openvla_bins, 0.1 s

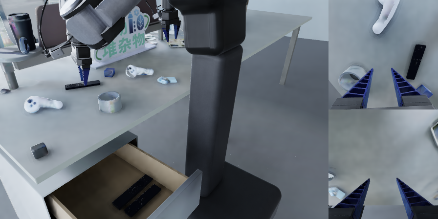R 41 -389 1396, 0 86 52, 61 -41 68, 71. L -316 -112 990, -13 89 45, -48 -45 75, 49. Camera 754, 0 -86 -51

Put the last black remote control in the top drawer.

128 128 128 128 128 128 176 124 123 136 129 132 128 125
